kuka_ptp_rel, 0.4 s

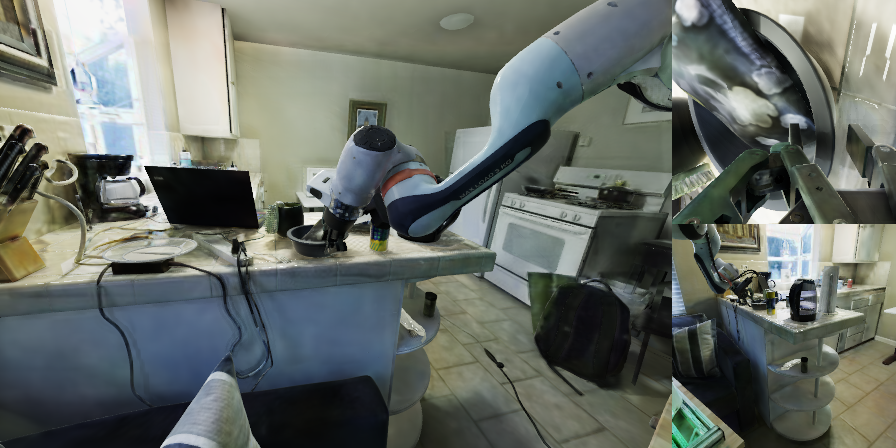R joints 14 26 14 -103 -62 148 -6, 693 308 50, 62 -10 -78, -76 15 -63, 38. Camera 134 617 293, 82 -49 -28, -50 -86 4

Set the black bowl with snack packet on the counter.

PTP_REL {A1 0.20, A2 -0.03, A3 -0.18, A4 -0.08, A5 -0.49, A6 -0.01, A7 0.36}
GRIP(38.2)
